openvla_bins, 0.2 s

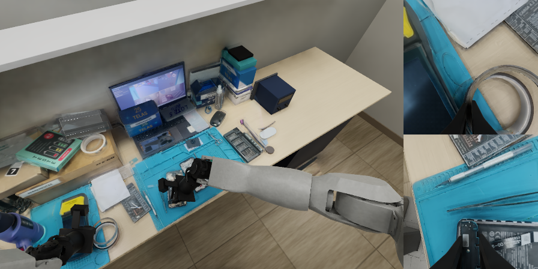R -108 254 779, -54 66 52, -21 -71 67, 17. L -382 332 687, -3 13 99, 100 6 2, 6. Base. Camera 816, 0 -59 -81

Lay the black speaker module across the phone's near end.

127 131 131 129 130 131 9 127 129 130 128 130 131 0 128 128 128
